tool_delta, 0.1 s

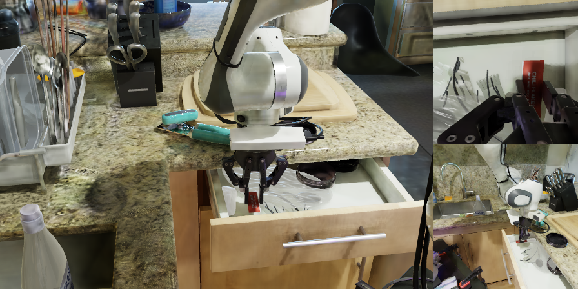R 76 565 792, -1 99 -13, -100 -1 -5, 23. Camera 502, 0 49 87, 100 0 0

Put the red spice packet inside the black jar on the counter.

R520484406504502480477
